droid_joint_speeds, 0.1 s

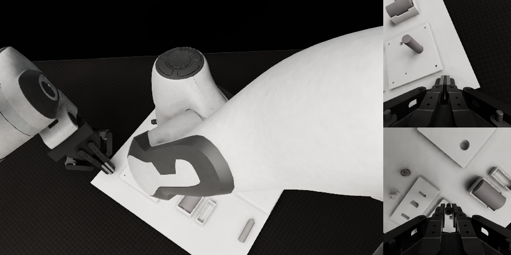R joints 24 22 6 -128 -4 150 73, 479 19 72, 1 1 -100, -100 -6 -1, 12. L joints 11 30 -8 -123 -30 128 130, 481 194 30, -28 -47 -84, -58 78 -24, 1. Camera 156 5 771, 50 -1 -87, -2 -100 0

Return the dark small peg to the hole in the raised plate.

[-0.18, -0.15, -0.08, -0.20, 0.03, 0.03, -0.17, 1.00, 0.00, 0.00, 0.00, 0.00, 0.00, 0.00, 0.00, 1.00]
